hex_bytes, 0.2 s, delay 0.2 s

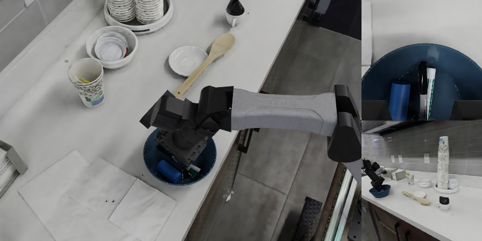R 11 844 453, -33 91 23, 57 0 82, 23. Camera 895, 0 83 56, 100 0 0

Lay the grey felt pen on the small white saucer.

8178007F880580C804AFE
